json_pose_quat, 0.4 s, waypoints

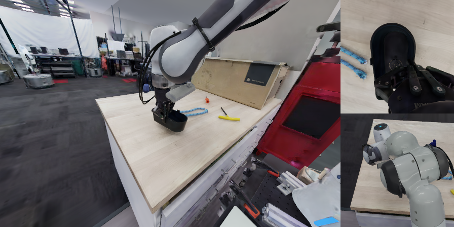R 544 237 64, 3 -11 -99, -22 97 -11, 5. Camera 182 503 341, 68 -56 -47, -60 -80 8
{"arm": {"position": [0.544, 0.237, 0.064], "rotation": [0.008, -0.112, 0.992, -0.056], "gripper": 0.005}}

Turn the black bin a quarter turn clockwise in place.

{"arm": {"position": [0.551, 0.238, 0.052], "rotation": [0.003, -0.041, 0.997, -0.060], "gripper": 0.000}}
